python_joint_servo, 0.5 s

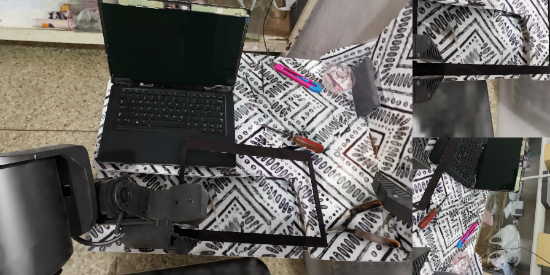R joints 68 -8 -48 -160 -35 35 27, 267 -337 305, 79 22 -57, 26 -96 -1, 108. L joints -41 48 -79 -134 18 59 -33, 207 -6 124, -9 -48 -87, -99 15 2, 21. Camera 156 29 685, 41 -15 -90, -12 -99 11
right.servo_j([1.185, -0.140, -0.833, -2.786, -0.607, 0.610, 0.466])
right.gripper.move(0.108)
left.servo_j([-0.708, 0.837, -1.379, -2.336, 0.306, 1.029, -0.577])
left.gripper.move(0.021)

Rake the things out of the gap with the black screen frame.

left.servo_j([-0.611, 1.031, -1.360, -2.461, 0.253, 0.936, -0.564])
left.gripper.move(0.000)
